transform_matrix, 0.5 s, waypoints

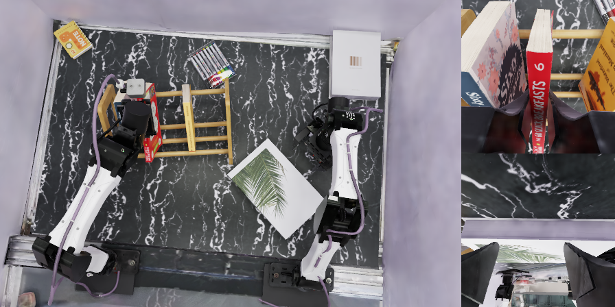R 368 -284 69, -16 15 -98, -68 -73 0, 82. L 426 192 201, 68 8 -72, 12 -99 0, 17. Camera 212 -69 1231, 13 1 -99, 8 -100 0
right matrix: 0.715 -0.681 -0.159 0.368 -0.665 -0.732 0.145 -0.284 -0.215 0.002 -0.977 0.069; gripper: 0.082
left matrix: 0.720 0.119 0.684 0.426 0.083 -0.993 0.085 0.192 0.689 -0.004 -0.725 0.201; gripper: 0.017

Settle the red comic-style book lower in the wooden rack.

right matrix: 0.716 -0.681 -0.156 0.369 -0.665 -0.732 0.145 -0.284 -0.213 0.000 -0.977 0.069; gripper: 0.081
left matrix: 0.717 0.126 0.686 0.425 0.084 -0.992 0.095 0.194 0.692 -0.011 -0.722 0.204; gripper: 0.000
